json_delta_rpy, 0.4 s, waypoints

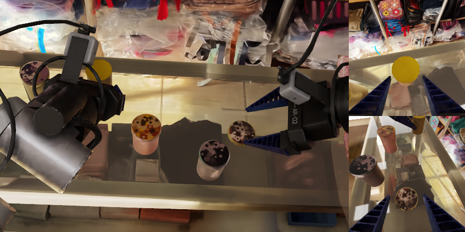R 376 -4 37, 15 79 -60, 98 -19 -1, 65. L 462 262 38, 76 -22 -61, -27 -96 1, 63. Camera -1 203 738, 49 -9 -87, -5 -100 8

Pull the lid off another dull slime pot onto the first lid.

{"right": {"position": {"x": 11.1, "y": 93.6, "z": 71.5}, "rotation": {"roll": 0.6, "pitch": -0.8, "yaw": 2.9}, "grip": 0.64}, "left": {"position": {"x": -26.6, "y": 29.4, "z": 59.7}, "rotation": {"roll": 0.6, "pitch": -0.8, "yaw": -7.2}, "grip": 0.62}}
